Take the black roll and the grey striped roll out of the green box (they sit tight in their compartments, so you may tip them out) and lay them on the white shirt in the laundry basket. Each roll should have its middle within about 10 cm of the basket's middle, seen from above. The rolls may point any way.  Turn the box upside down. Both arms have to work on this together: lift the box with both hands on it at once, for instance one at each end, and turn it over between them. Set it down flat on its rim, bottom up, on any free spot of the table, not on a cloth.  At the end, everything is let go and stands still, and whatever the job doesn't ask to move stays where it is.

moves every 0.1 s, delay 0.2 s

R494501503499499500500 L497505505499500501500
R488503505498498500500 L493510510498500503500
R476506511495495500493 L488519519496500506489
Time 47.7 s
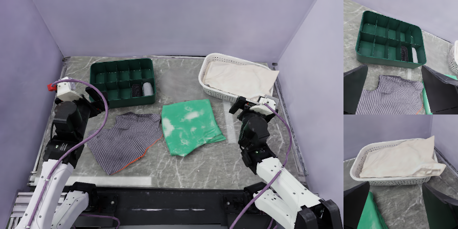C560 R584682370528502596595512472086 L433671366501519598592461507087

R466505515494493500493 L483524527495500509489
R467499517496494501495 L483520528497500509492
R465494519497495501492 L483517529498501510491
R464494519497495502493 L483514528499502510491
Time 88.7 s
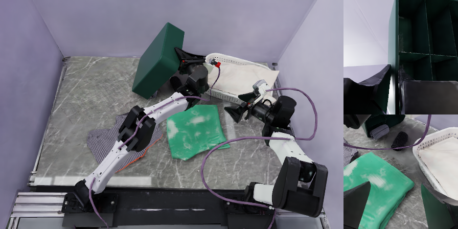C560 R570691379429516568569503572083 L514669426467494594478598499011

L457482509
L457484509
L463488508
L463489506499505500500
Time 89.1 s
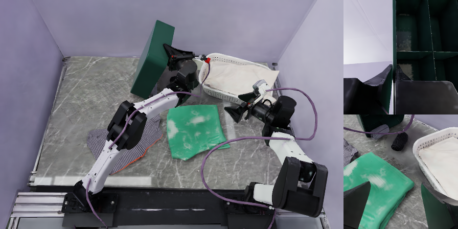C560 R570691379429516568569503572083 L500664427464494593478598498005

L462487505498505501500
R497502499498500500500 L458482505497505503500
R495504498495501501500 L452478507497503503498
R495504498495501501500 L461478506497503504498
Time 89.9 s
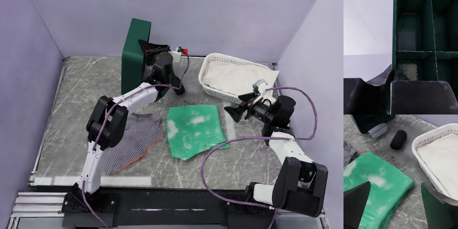C560 R569693380430519569571507570083 L476661429461497592488599498003

R484512490482508500500 L455470499499503506498
R483512490482508499500 L454470498499503506498
R483514489481508498500 L452471497500502506498
R484515489481509497500 L452471497500502506498
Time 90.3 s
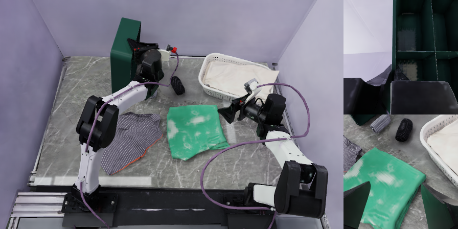C560 R564697378433529568574519565083 L465661429460499592488599496003

R485516488481510497500 L452471497500502506498
R485516488481510495500 L452471497500502506498
R485516488482510494500 L453472496500502506498
R485516488482510493500 L453472495501502506498
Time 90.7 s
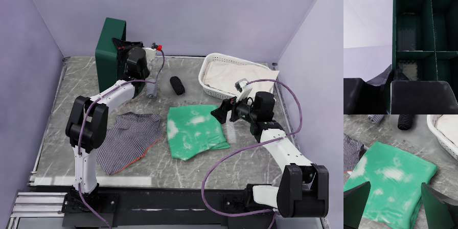C560 R558700377437540567578526557083 L451660430456500590489599495003

R485519488482511491500 L454472495501503507498
R486523488482511490500 L454472496501503507498
R487524487482511489500 L454472496500503507498
R488524487484512487500 L454472496500502507498
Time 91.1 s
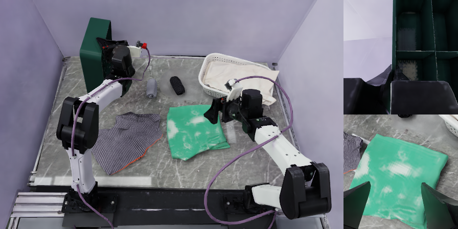C560 R551704374445555563584529546083 L434660430452500588489599494003

R488522488485512485500 L455472495500502507498
R487522488487512484500 L456473495500503507498
R486524487488512481500 L456475494500503507498
R486526485490513479500 L457476494500503507498
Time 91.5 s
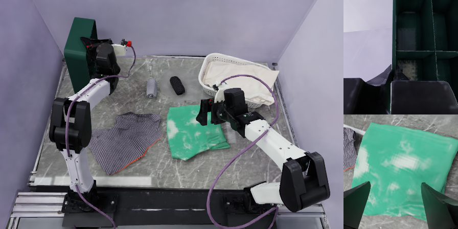C560 R545709372455567559589527537083 L420660430448500586490599494003

R492521487492511482500 L470477495500504507498
R496522489495511483500 L480482496499504507498
R501522491497510484500 L489485496499505507498
R502519494498509486500 L495486497499506507498
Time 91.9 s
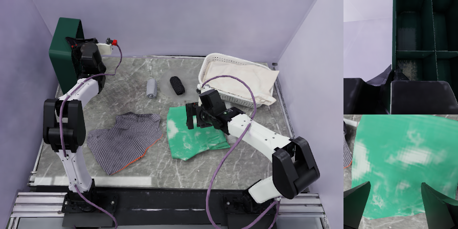C560 R536715368472580553595514529083 L405660429445500584491599494003

R502519494498506490500 L497489497499506507498
R505516496499504493500 L499491498498506507498
R506514497500503495500 L500492498497505507498
R506514497501502496500 L501492499497505507498
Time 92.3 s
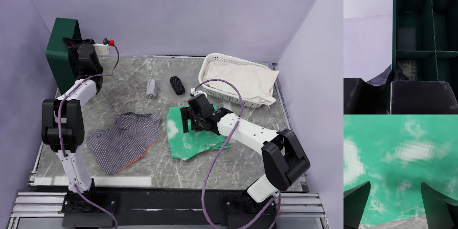C560 R535721367483583553597505523083 L402661429445498583491599496003

R505515496501501497500 L501493500496505507498
R506515495500501497500 L501493500496505507498
R506517494499501496500 L501495500496505507498
R506518494499501496500 L501496500496505507498
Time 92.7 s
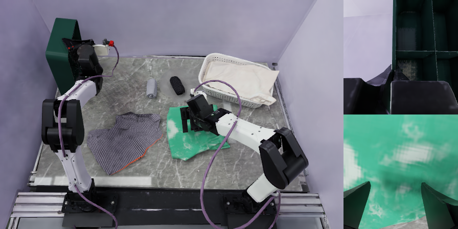C560 R535722367485583554598504521083 L402661428445498583491600497003

R507519493499501496500 L501497500496505507498
R507517492499501496500 L501497500496505507498
R507513493499501497500 L501496500496505507498
R507511493499501497500 L501496500496505507498
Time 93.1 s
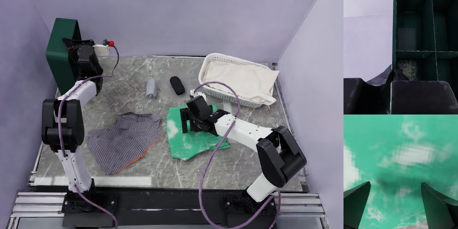C560 R535724368485583554598504521083 L402661428445497584490599497003

R507510493499500497500 L501497500495505506498
R507511492499500496500 L501496500495505506498
R507511491498500496500 L500497500495504506498
R506509492499500496500 L499497500496503505498
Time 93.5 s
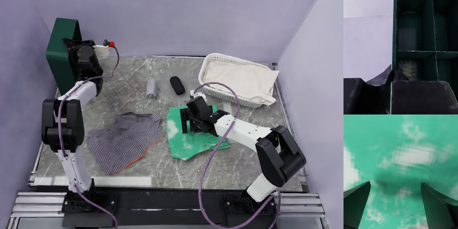C560 R535725368485583554598504521083 L403661428446496584489599498003

R504505495 L499496500497501504498
R501502497 L499497500497500503498
L499497499498499502498
L498497498
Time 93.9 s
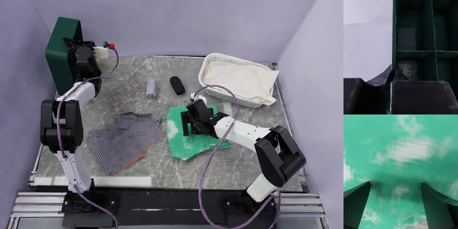C560 R536728366488584553598501520083 L403661429450496587486599496003

L498497498
R500502501 L498497498
R500505500 L498498498
R500507500 L498498498
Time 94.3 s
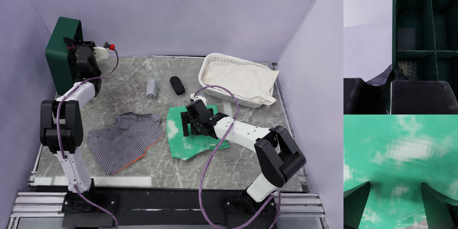C560 R536728366488584554598501520083 L404661429451497587485599494003

R500510500 L498498498
R500511501 L498498498
R499510501 L498498499
R499509501 L498498499
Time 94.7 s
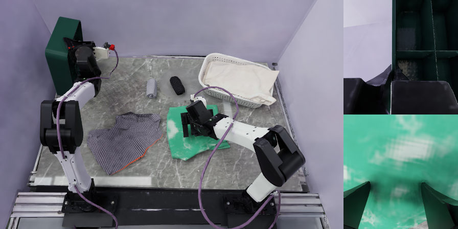C560 R536730366488584554598501520083 L403661429451498587484599494003

R500511501 L499498500
R500513500 L500498500
R501515499 L500498500
R500500500500500500500 L500498500
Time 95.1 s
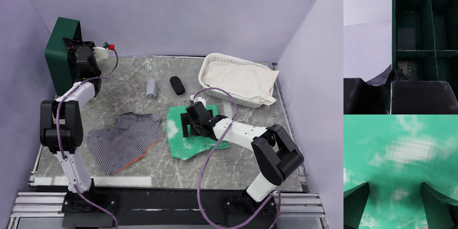C560 R536731366488583554598501520083 L403661429450498586484599493003

R500500500 L500498500
L500498501
L500498501
R499501500499499500500 L500498501
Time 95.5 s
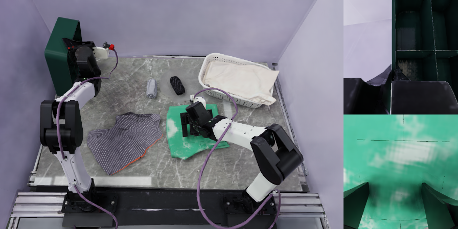C560 R536731367487582556598502520083 L403661429449498586484599493003

R498501502499498500500 L500498501
R495501505499496500500 L500498501
R492501507499494500500 L500498501
R492501507499494500500 L500498501
R490502507499493500500 L501498501
R489502507499493501500 L501498501
R489502507499492501500 L501498501
R489502507499492501500 L501498501
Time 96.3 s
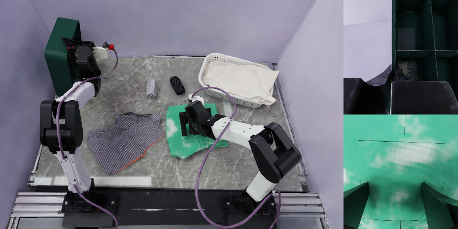C560 R535731369487582556597500523083 L403661428449498586484599493003

R489501507499493502500 L501498501
R491501506498494502500 L501498501
R492501504498495502500 L501498501
R494501503498496502500 L501498501
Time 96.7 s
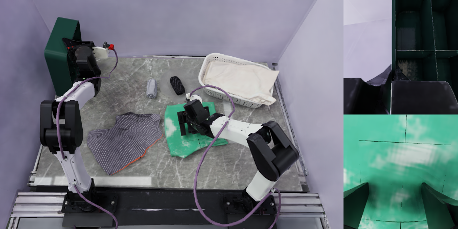C560 R533731370485582556596500527083 L403661429449498586484599493003

R495501502498496502500 L501498501
R500500500500500500500
L501498500
hold
L501498500
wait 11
R499500500
R498500501500499500500
R497500502500497500500
R496500503500496500500
R495494504500496500500
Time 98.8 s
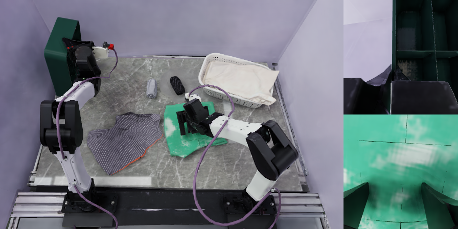C560 R532731371484582556596500528083 L403661428449498586485599493003

R495488505500496500500
R495477506500496500500
R496466507
R494461522
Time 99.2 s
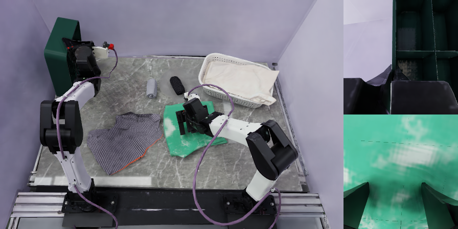C560 R531730371483582555595500530083 L403661428449498586485599494003

R493458536
R494463545
R496475544
R499485536498499497500
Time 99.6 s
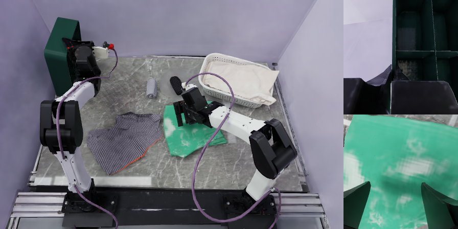C560 R528719379480580556595501531083 L403661428449498586485599494003

R497488536500498498500
R496487539504497500500
R495486541507497501500
R495487541509497502500
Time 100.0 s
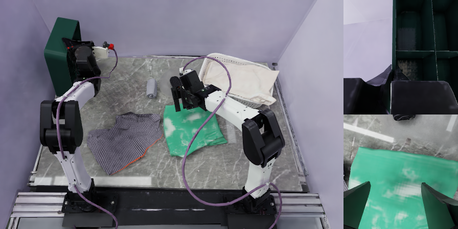C560 R525716392481581556595501531083 L403661428449498586485599494003

R494487540511498503500
R492486538512498504500
R492484536512498504500
R493483533512498504500
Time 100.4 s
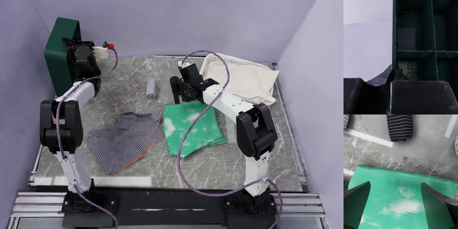C560 R525716402480579559595500532083 L403661428449498586485599494003

R494482527511498504500
R495482524510499504500
R496482523509499503500
R496483523509499503500
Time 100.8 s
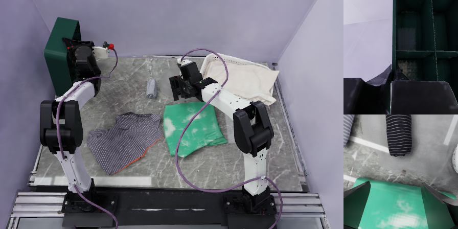C560 R523717407478575563594500534083 L403661428449498586485599494003

R496484523509499503500
R496484522509499503500
R496483521509499503500
R497483518508499503500
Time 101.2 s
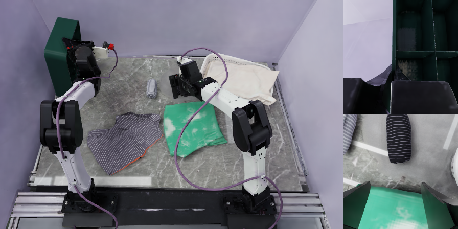C560 R522717410477573565594499534083 L403661428449498586485599494003

R498482516507500503500
R498482514506500503500
R499483513506500502500
R499484512506500502500
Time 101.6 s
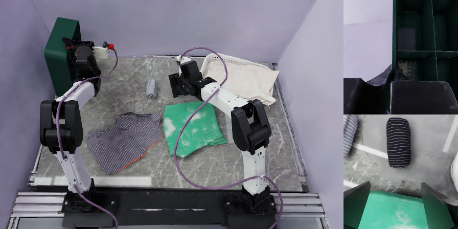C560 R522716412476571566594499535083 L403661428449498586485599494003

R499485511505500502500
R499486511505500502500
R499489508504500502500
R499494504
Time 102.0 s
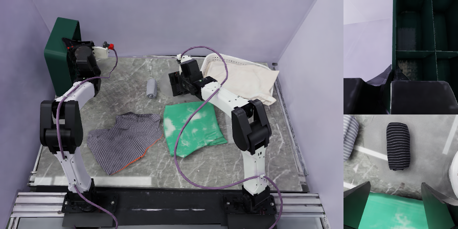C560 R522715414475569568594499535083 L403661428449498586485599494003

hold
hold
hold
hold
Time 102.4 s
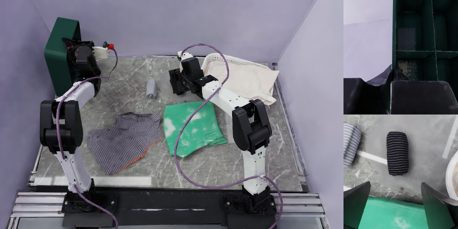C560 R522712416474567570594500535083 L403661428449498586485599494003

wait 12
R499507504499499500500
R497513509499498500500
R494524518499496500500
R492534528499495500500
R494530527500496500500
R495529526500497501500
R494524524501497501500
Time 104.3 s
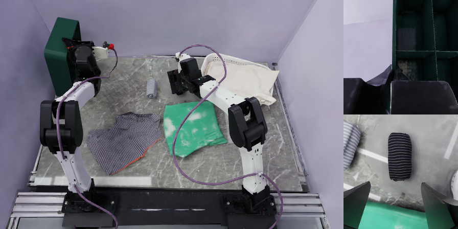C560 R520719419472568567593501538083 L403661428449498586485599494003

R492520525503497502500
R493524522503498502500
R496525516
R497522515
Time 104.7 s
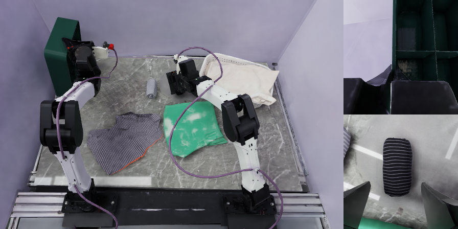C560 R519726424471569566592501539083 L403661428449498586485599494003

R497514515503500501500
R498507514504500501500
R499502513504500501500
R499499511503500501500
